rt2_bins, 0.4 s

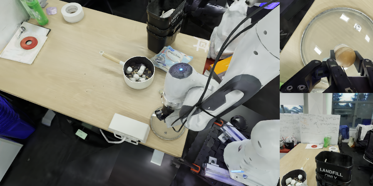R 340 18 53, -10 8 -99, 66 75 0, 37. Camera 307 313 846, 25 -37 -89, -83 -56 0

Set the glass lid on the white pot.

0 136 126 174 129 129 134 253
